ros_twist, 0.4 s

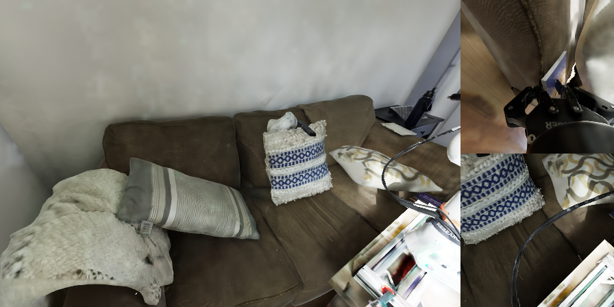R 56 -587 170, 69 -38 -61, 53 -29 79, 37. Camera 56 706 986, 71 -43 -56, -50 -87 4

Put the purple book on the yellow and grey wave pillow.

twist: {linear: {x: 0.023, y: 0.025, z: 0.123}, angular: {x: -0.07, y: 0.39, z: -0.17}}
gripper: {position: 0.000}
